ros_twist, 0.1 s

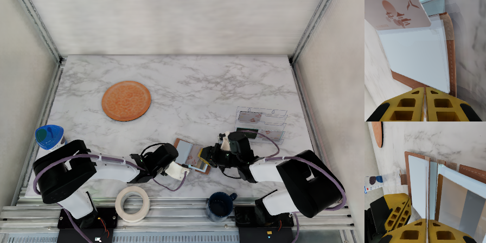R 219 -90 36, 33 78 -53, -19 -50 -85, 0. L 228 19 18, 58 -35 -73, -60 43 -68, 0. Camera -164 -6 944, 51 -2 -86, -1 -100 1

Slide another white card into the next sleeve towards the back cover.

right_twist: {linear: {x: 0.014, y: 0.012, z: 0.000}, angular: {x: 0.17, y: 0.00, z: 0.07}}
right_gripper: {position: 0.000}
left_twist: {linear: {x: 0.000, y: 0.000, z: 0.000}, angular: {x: 0.04, y: -0.02, z: -0.02}}
left_gripper: {position: 0.000}
